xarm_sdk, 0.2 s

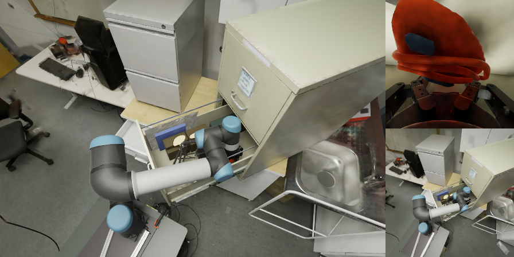R 457 -384 221, -14 -18 -97, 82 -58 -1, 70. Camera 43 -382 1114, 49 25 -83, 44 -90 -1
arm.set_servo_cartesian([457.4, -383.7, 221.4, -179.6, 13.2, 55.0])
arm.set_gripper_position(704)

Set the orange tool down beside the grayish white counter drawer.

arm.set_servo_cartesian([456.8, -383.9, 219.7, -179.4, 13.1, 55.0])
arm.set_gripper_position(665)
